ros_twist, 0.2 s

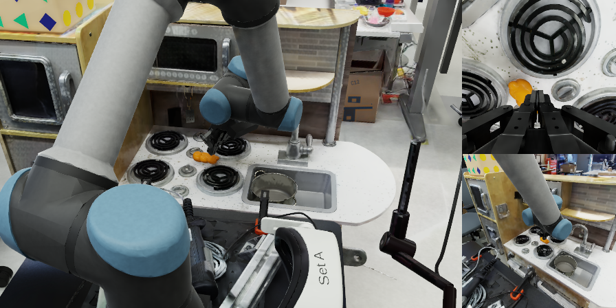R 662 60 77, 14 33 -94, -83 55 7, 1. Camera -378 -181 786, 81 15 -56, 18 -98 0

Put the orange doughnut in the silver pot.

twist: {linear: {x: -0.020, y: 0.020, z: 0.004}, angular: {x: -0.24, y: -0.07, z: 0.24}}
gripper: {position: 0.025}
